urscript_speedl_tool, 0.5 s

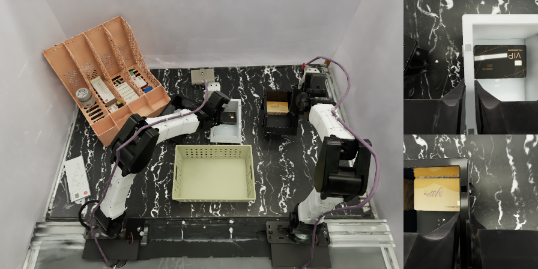R 309 854 618, 1 71 71, 99 9 -10, 8. L 8 926 628, 9 67 74, 100 -6 -7, 8. Camera 984, -3 86 51, 100 4 0

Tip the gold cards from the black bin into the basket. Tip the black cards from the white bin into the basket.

speedl(in_tool([0.013, -0.003, -0.009, 0.01, 0.03, 0.00]), a=5) # right
rq_move(255) # right
speedl(in_tool([0.101, 0.011, -0.091, 0.02, -0.04, 0.01]), a=5) # left
rq_move(255) # left
